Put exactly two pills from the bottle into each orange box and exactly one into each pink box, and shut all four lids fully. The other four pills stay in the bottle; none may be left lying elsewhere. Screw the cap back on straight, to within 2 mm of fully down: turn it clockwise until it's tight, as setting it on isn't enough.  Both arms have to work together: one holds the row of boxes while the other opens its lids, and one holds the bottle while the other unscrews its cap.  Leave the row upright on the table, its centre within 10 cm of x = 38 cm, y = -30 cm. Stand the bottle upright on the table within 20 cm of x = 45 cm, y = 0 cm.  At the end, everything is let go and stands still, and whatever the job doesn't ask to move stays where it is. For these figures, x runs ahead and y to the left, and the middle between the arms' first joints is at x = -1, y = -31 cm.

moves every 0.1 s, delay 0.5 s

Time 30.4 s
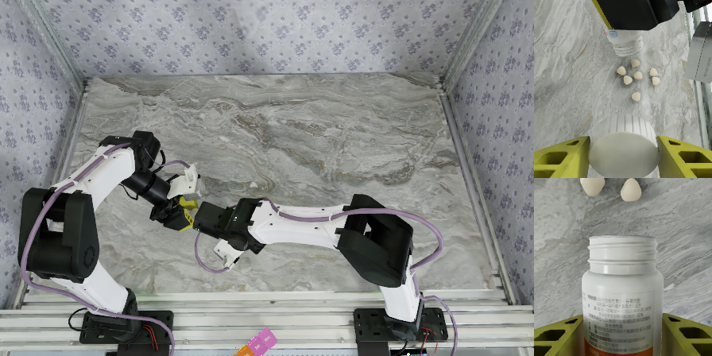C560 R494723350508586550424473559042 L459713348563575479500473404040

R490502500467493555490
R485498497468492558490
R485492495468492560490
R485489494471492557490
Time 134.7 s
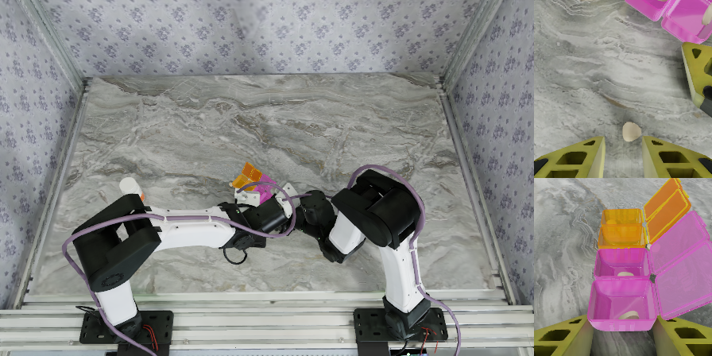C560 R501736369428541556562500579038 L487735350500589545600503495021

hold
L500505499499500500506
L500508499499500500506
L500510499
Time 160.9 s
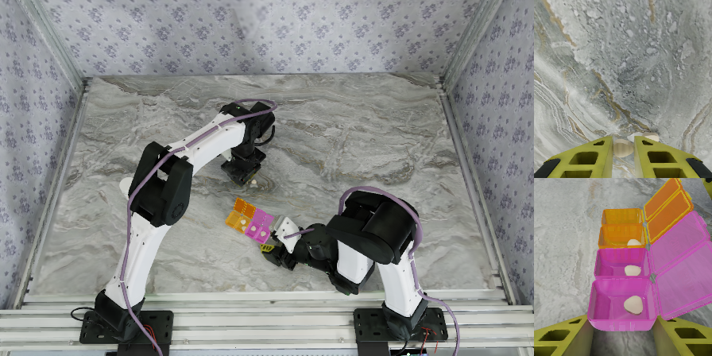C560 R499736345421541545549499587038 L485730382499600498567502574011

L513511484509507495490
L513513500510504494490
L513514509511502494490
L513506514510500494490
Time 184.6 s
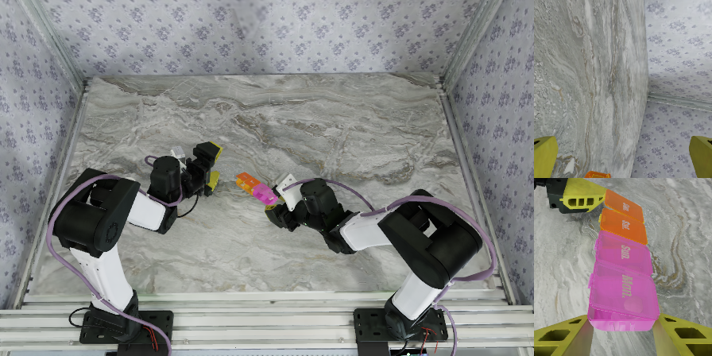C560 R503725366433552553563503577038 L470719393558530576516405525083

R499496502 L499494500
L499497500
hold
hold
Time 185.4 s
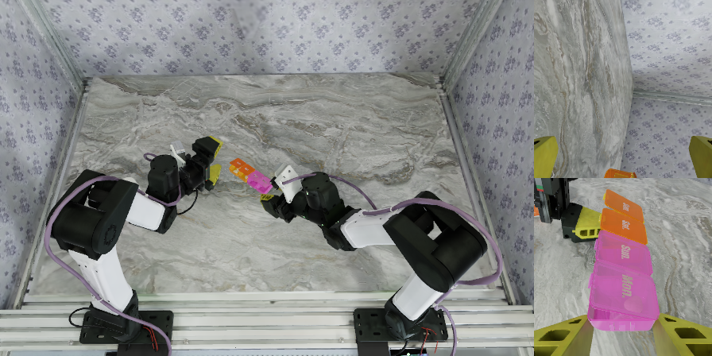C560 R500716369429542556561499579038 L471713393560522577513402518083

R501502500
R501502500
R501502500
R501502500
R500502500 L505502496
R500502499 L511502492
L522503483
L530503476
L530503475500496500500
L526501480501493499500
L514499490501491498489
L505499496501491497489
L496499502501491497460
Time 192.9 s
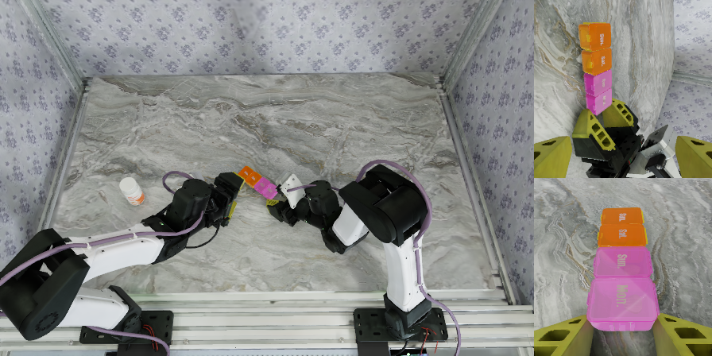C560 R504736375430542557563498578038 L484712365554549569530413539065

hold
hold
hold
hold
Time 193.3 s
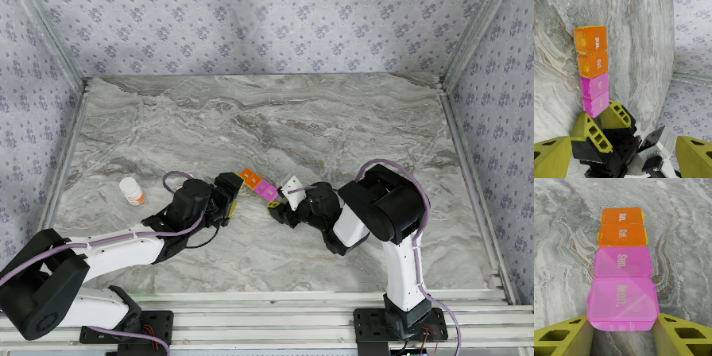C560 R504736374429542556562499579038 L484712365554549569530413539065

hold
hold
hold
R501501499499500500521
R501501499499500500521
R501501499499500500519
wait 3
R504495497
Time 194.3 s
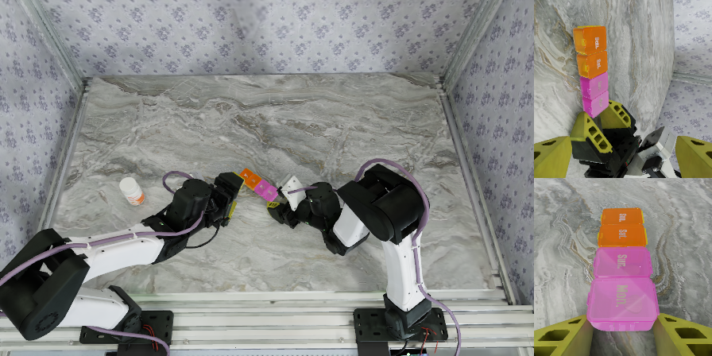C560 R504736374428541556561499579047 L484712365554549569530413539065

R507489494
R515479488
R521469484
R522463483
R522463482
R518479483
R514492485498498498500
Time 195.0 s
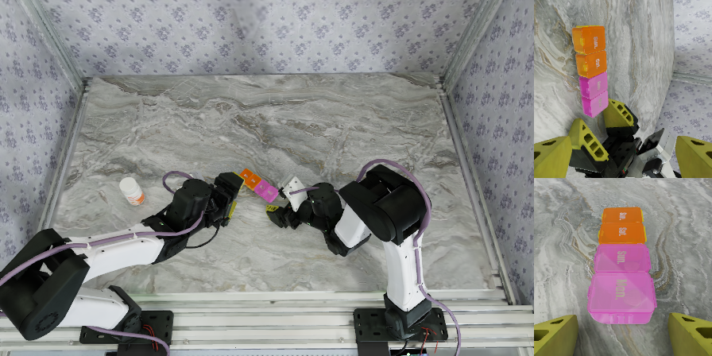C560 R506736373429542556561500579057 L484712365554549569530413539065

R507501489498498498500
R503502493498499498500
R500497496
R499494499
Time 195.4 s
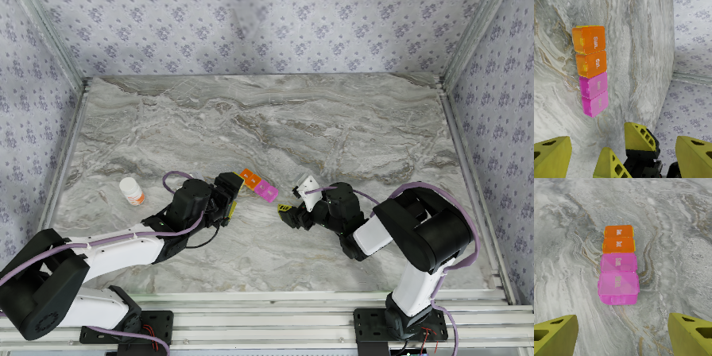C560 R513725368429540558563500578057 L484712365554549569530413539065

R499493499
R499492499
R499493500
R499496500
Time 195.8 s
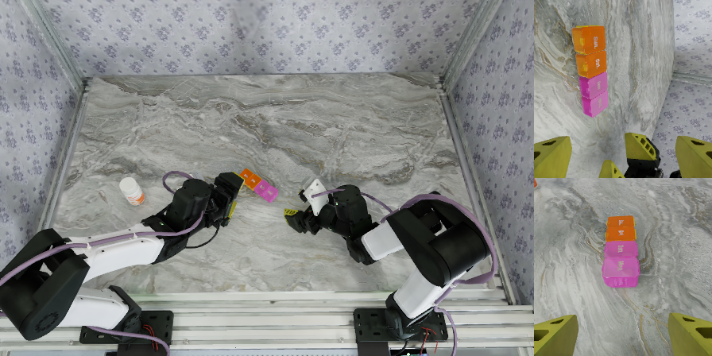C560 R516725365429543556562501578057 L484712365554549569530413539065

hold
hold
hold
hold
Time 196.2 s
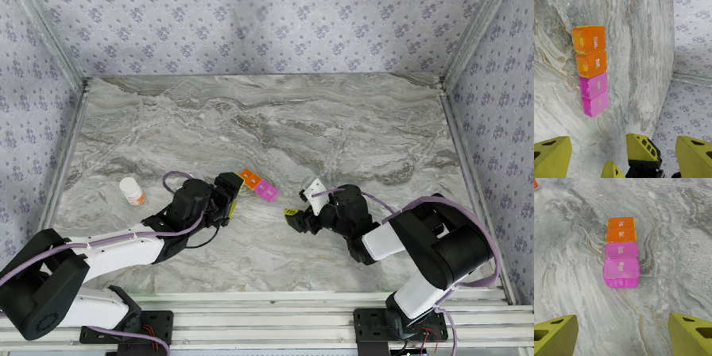C560 R516724365429542556562501578057 L484712365554549569530413539065

hold
hold
hold
hold
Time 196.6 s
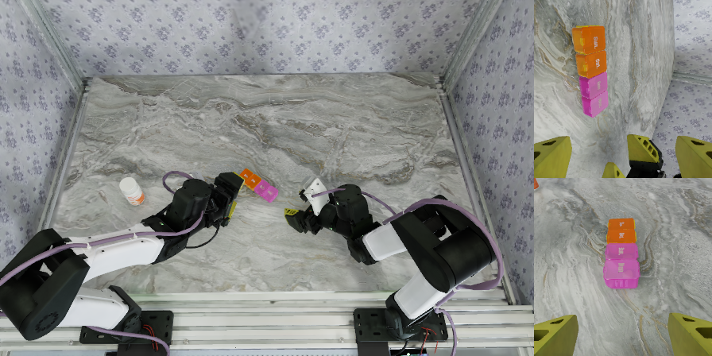C560 R516724365429543556562500578057 L484712365554549569530413539065

hold
hold
hold
hold
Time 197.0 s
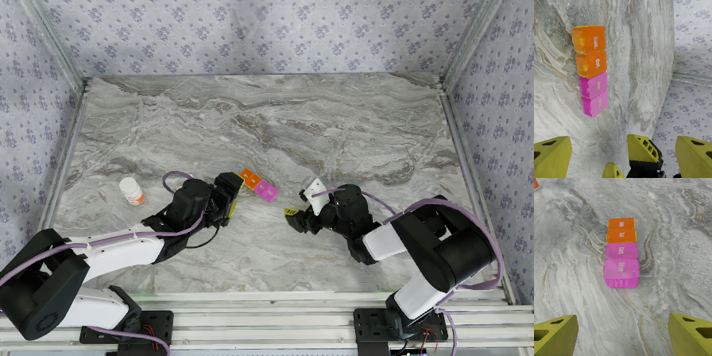C560 R516724365429543556562500578057 L484712365554549569530413539065

hold
hold
hold
hold
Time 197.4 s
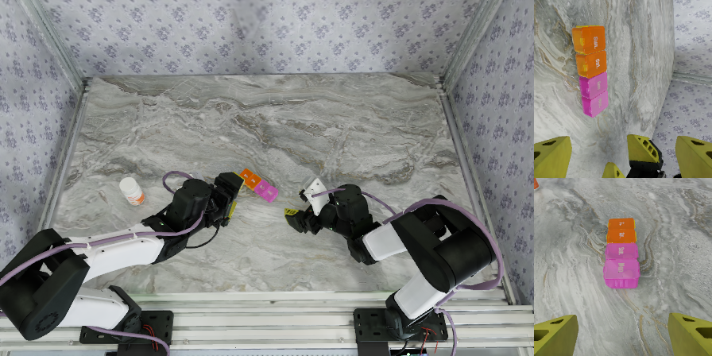C560 R516724365429543556562500578057 L484712365554549569530413539065

done
